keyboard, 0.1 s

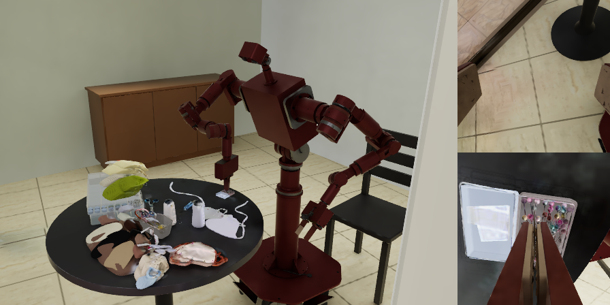R -10 815 1759, -1 100 1, 52 0 85, 0. L 308 904 1484, -58 73 -36, -29 23 93, 74. Base. Camera 850, 0 34 94, 100 0 0

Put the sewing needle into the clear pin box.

R> d2 f3 x1
